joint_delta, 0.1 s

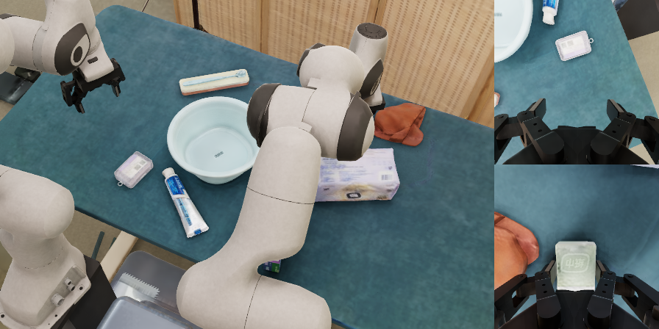R joints 8 50 -7 -85 7 135 100, 712 -224 20, 0 0 -100, -55 84 0, 53. L joints 7 -24 4 -158 3 135 84, 362 321 203, 0 0 -100, -87 50 0, 85. Camera -314 -382 1256, 51 24 -82, 42 -91 0

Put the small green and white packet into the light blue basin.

R501488499495499493501459 L500500500500500500499499
